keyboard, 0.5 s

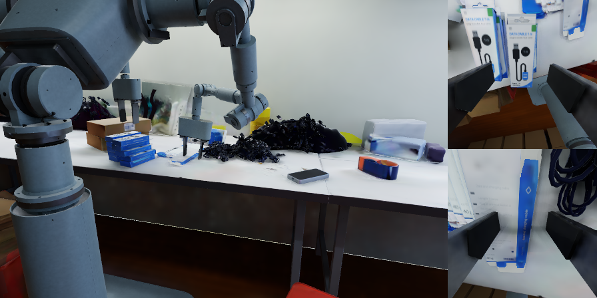R -148 363 1222, -12 99 5, 95 13 -27, 70. L -412 186 1163, 1 100 1, 82 0 -57, 80. Camera 382, 0 26 96, 100 0 0

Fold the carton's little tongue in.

R> w2 l1
